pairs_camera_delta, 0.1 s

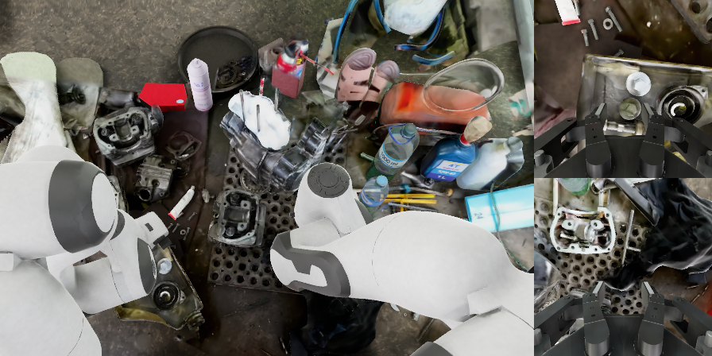R 95 134 1007, -1 40 92, 12 91 -40, 48. L -311 214 1113, -3 39 92, 64 72 -28, 46. Camera 1182, 2 -40 -92

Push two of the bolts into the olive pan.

R: position x=+0 y=+0 z=+0 rotation rx=+0.0 ry=+0.0 rz=-0.1 grip=+1 | L: position x=+23 y=-55 z=-8 rotation rx=-0.3 ry=-1.8 rz=-4.7 grip=-1
